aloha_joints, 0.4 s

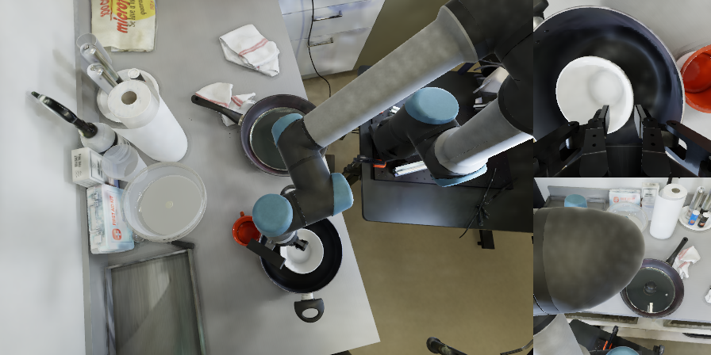R joints -173 -74 116 -124 -81 -38, 451 232 135, -14 14 -98, 69 -69 -20, 30. Camera 523 262 919, -7 -27 -96, -97 24 1
[-3.011, -1.294, 2.019, -2.167, -1.416, -0.664, 0.35]

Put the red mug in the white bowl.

[-3.011, -1.320, 2.003, -2.131, -1.415, -0.663, 0.36]
